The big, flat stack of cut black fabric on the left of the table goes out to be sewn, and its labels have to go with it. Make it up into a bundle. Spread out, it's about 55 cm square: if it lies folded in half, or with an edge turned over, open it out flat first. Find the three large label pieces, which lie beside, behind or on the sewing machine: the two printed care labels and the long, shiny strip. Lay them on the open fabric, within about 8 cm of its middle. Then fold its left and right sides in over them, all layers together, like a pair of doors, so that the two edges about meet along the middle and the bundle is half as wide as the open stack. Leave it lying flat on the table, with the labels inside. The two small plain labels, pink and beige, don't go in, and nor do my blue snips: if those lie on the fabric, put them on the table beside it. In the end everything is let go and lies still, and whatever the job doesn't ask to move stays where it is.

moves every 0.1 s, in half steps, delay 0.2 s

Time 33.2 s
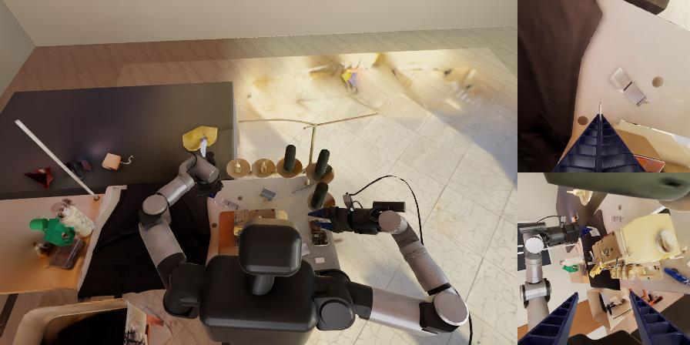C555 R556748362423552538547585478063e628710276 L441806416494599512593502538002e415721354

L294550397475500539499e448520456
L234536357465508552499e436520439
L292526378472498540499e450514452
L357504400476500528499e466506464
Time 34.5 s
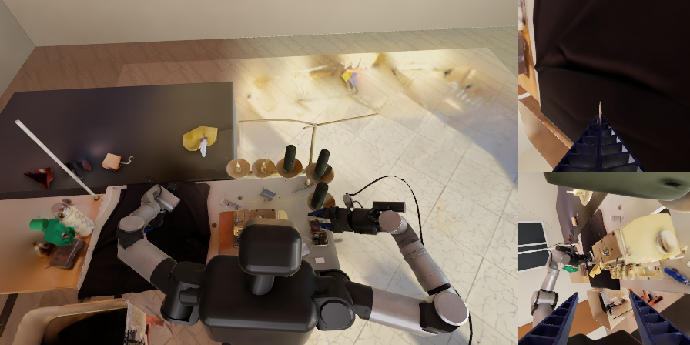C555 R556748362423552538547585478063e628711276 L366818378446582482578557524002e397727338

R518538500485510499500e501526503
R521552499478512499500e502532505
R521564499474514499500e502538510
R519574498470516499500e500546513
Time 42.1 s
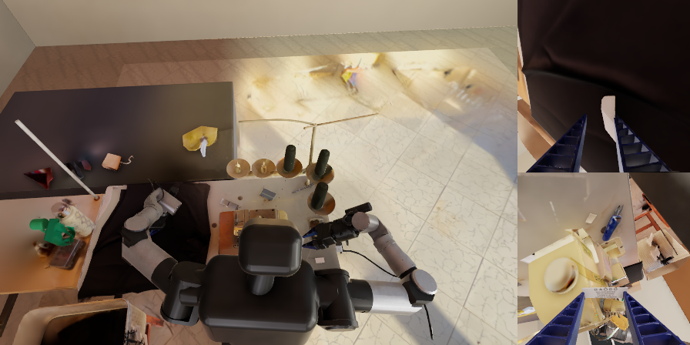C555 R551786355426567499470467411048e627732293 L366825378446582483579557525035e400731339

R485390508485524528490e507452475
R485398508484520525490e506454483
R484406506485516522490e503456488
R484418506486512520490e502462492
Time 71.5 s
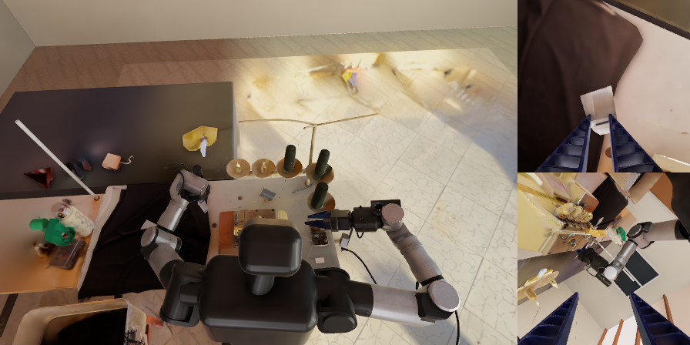C555 R550743358408538510466435432063e629717284 L429811418491596527592498540024e412751341

L431494468500520500490
L459498479500514500490e460482472
L460498477500512500490e460480468
L450502465500518500490
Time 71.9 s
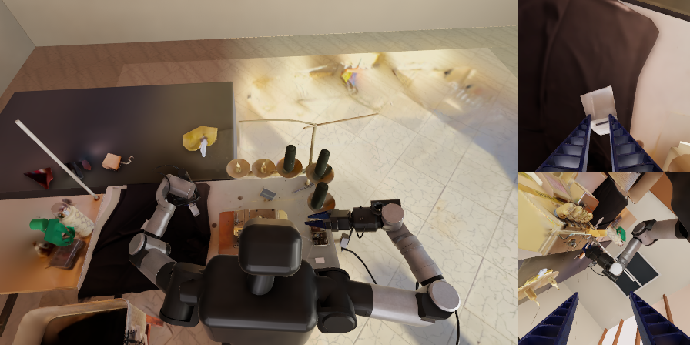C555 R550743358408538510466435432063e629717284 L419810413495596528596497528024e404749334

L435504459499520502490
L462502473500512500490
L462502473500512500490
L454504465502518501490
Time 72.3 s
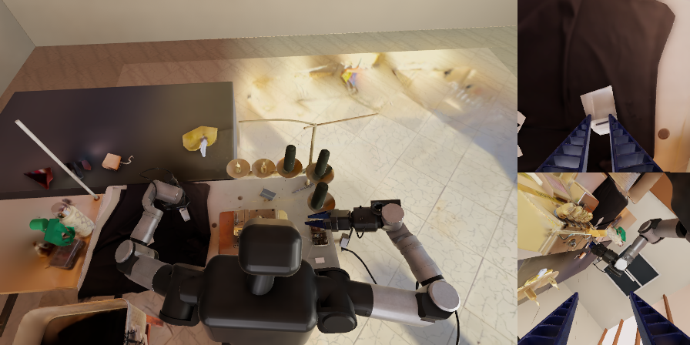C555 R550743358408538510466435432063e629717284 L409811406498596528598497517024e396746326

L437508455501518503490
L463506470500512500490
L463510470499510502490
L459516461502516501490
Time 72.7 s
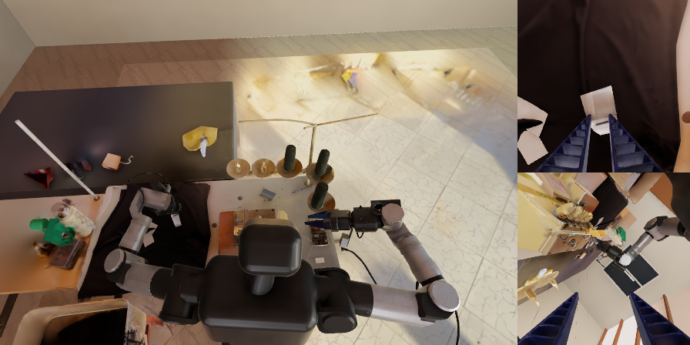C555 R550743358408538510466435432063e629717284 L399812400500596529600498506024e391743317

L446522450501518503490
L464514468499510502490
L472520471500508500490
L472528471502512501490
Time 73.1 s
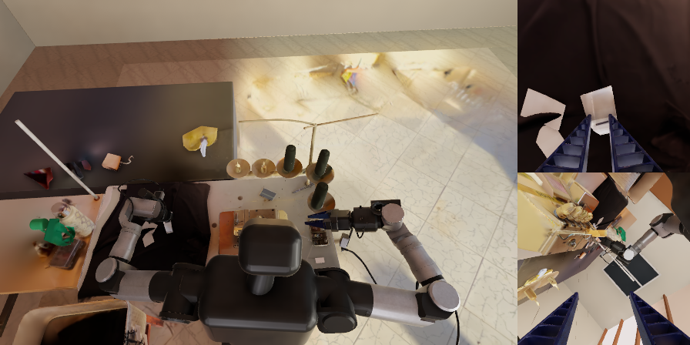C555 R550743358408538510466435432063e629717284 L391815392502596529600499496024e388742309

L466534464499508502490
L474526475500506500490
L485516484
L494518493
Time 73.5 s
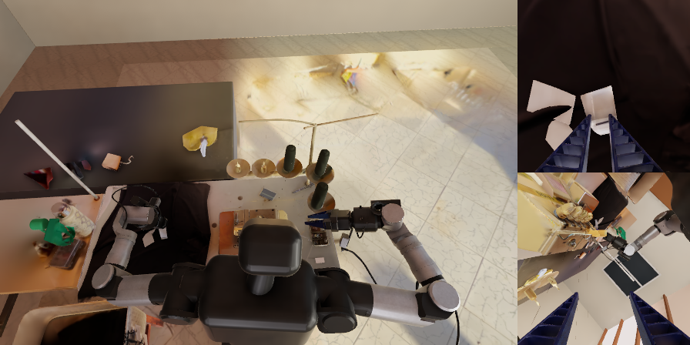C555 R550743358408538510466435432063e629717284 L385820387504595530599500488024e387742305

L501520498
L502522496
L501518498500502500490
L500516500
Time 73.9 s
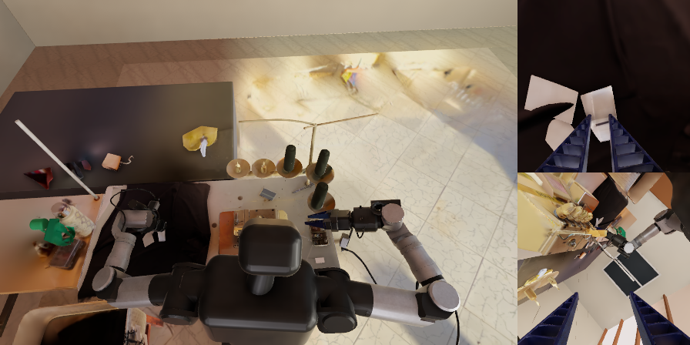C555 R550743358408538510466435432063e629717284 L384824386504595530599500488024e387744304

L500516500
L501514498
L501514498
L501510498
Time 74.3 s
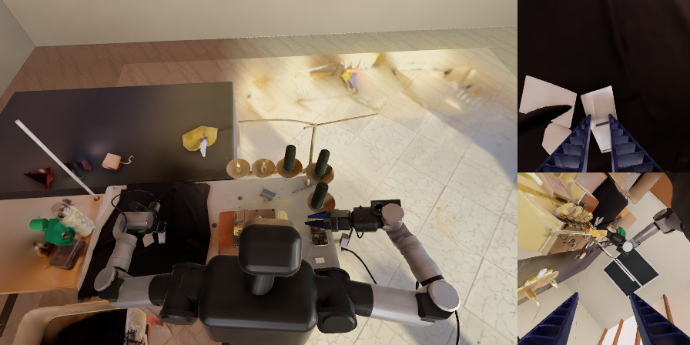C555 R550743358408538510466435432063e629717284 L384827386504595530599500488024e388745304

L503506499500502500521
L502502501500502500521
L503502499500502500517
hold
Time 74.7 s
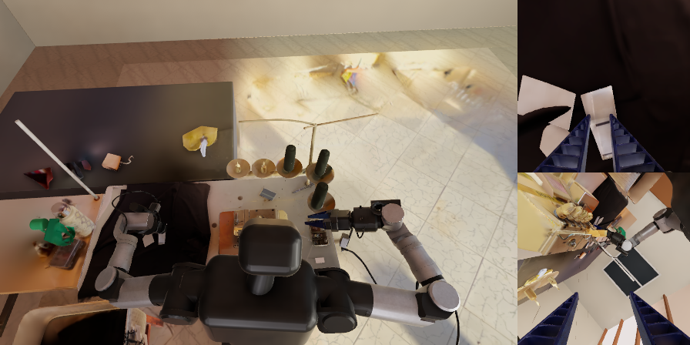C555 R550743358408538510466435432063e629717284 L384828386504595530599500487041e388746304

hold
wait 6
L503460488498498499500
L509422476
L533432487495498497500
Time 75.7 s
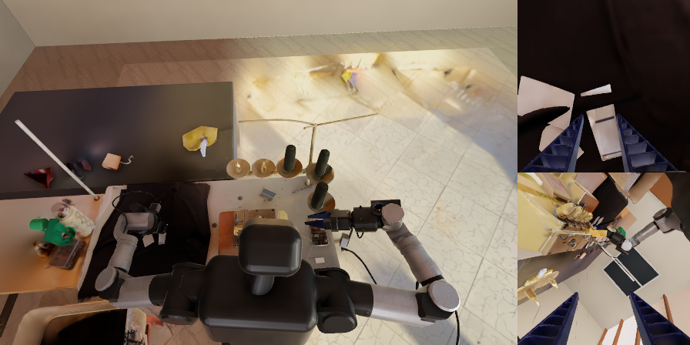C555 R550743358408538510466435432063e629717284 L385826384505596529599499487043e387744303

L561470493490498493500
L574484502489498490500
L547488502494498495500
L548490501494498495486
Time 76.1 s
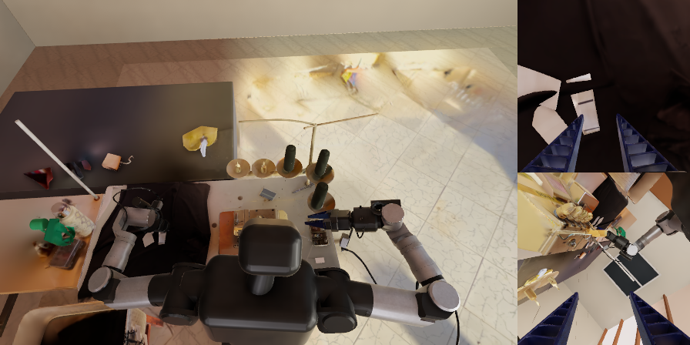C555 R550743358408538510466435432063e629717284 L395817382508597523599494490043e386740303

L562492494490498493486
L576488498489498490492
L549492499492498494500
L549492499494498495500
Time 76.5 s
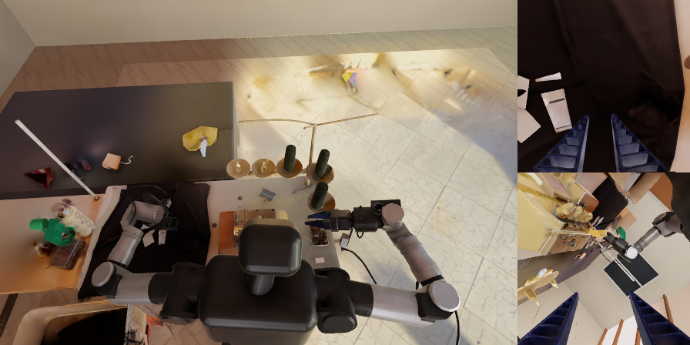C555 R550743358408538510466435432063e629717284 L407815381513598517599489493030e387741308

L562494494490496493500
L576494494490498493500
L548494496494498495500
L549500494494498495500
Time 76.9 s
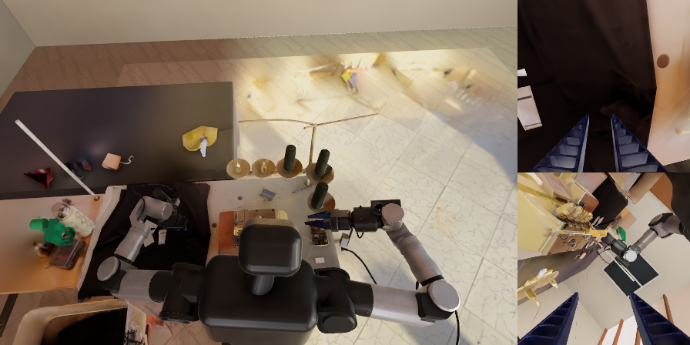C555 R550743358408538510466435432063e629717284 L419814380516598511599484496030e389744312

L561504489492496494500
L570506489490496493500
L545504493493498497500
L535512496495498497500
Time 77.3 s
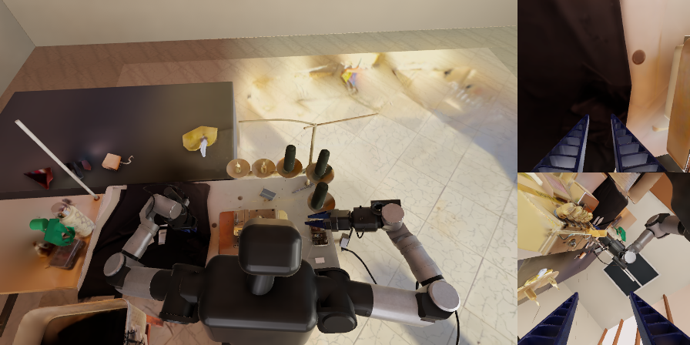C555 R550743358408538510466435432063e629717284 L430815377521598506598479500030e392747316

L529518494
L528518493496498498500e505502509
L521514497497498496500e502496510
L516510499
